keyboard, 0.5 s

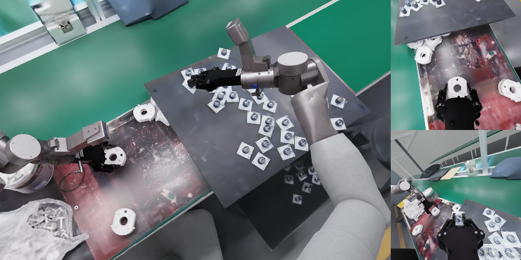R 2 592 391, -91 38 16, 33 42 85, 19. L -239 734 211, 54 82 18, 31 0 -95, 57. Camera 785, 1 93 38, 100 -1 0

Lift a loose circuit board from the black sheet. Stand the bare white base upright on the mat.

R> a10 r23 s9 k4 e3 j8 x19 L> d18 f13 s16 e4 x41
